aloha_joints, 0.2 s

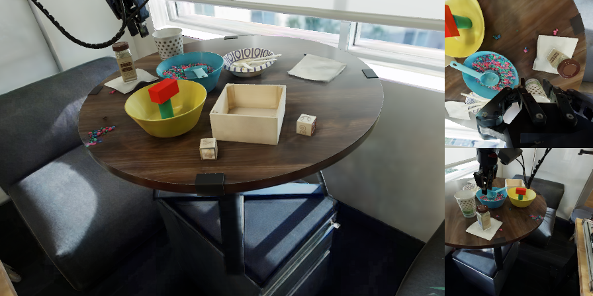R joints 13 11 2 -109 -8 128 15, 621 158 150, 14 -5 -99, -8 100 -6, 41. Camera 227 -580 371, 51 61 -61, 71 -70 -11
[0.234, 0.199, 0.043, -1.897, -0.136, 2.238, 0.260, 0.46]

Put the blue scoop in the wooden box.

[0.158, 0.225, 0.050, -1.877, -0.063, 2.211, -0.098, 0.46]
